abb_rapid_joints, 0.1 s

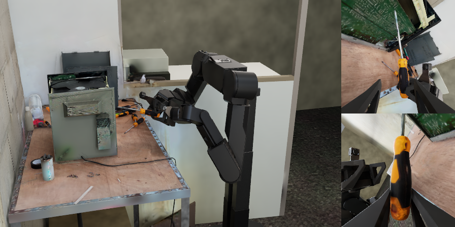R joints -7 39 25 -134 -95 -17 35, 419 -69 121, 41 89 -17, 46 -37 -81, 27. L joints 8 -8 -26 144 54 46 -54, 434 26 161, 65 -74 -17, -33 -48 82, 50. Torso joints 20. Base. Camera 845 1683 783, -26 -90 -34, -96 28 0
T_ROB_R: MoveAbsJ [-6.7,39.4,24.9,-133.7,-94.7,-17.5,34.8], vmax, fine, tool0;
T_ROB_R: g_MoveTo 26.9;
T_ROB_L: MoveAbsJ [7.9,-8.1,-26.3,144.1,54.0,45.9,-54.3], vmax, fine, tool0;
T_ROB_L: g_MoveTo 49.8;
Set_torso [20.0];
Set_base [0.0,0.0,0.0];

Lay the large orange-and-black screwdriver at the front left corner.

T_ROB_R: MoveAbsJ [-6.8,38.3,25.6,-133.2,-94.2,-16.7,34.3], vmax, fine, tool0;
T_ROB_R: g_MoveTo 0.0;
T_ROB_L: MoveAbsJ [6.7,-6.6,-25.7,143.5,53.8,44.0,-53.9], vmax, fine, tool0;
T_ROB_L: g_MoveTo 49.9;
